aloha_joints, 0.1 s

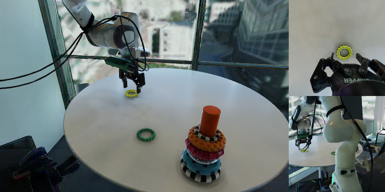R joints 22 43 -2 -94 2 137 10, 646 228 21, -1 -1 -100, -15 99 -1, 88. Camera 191 -426 417, 56 68 -47, 77 -63 0
[0.375, 0.747, -0.040, -1.644, 0.039, 2.390, 0.182, 1.00]

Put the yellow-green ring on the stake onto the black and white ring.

[0.374, 0.757, -0.037, -1.652, 0.042, 2.415, 0.179, 1.00]
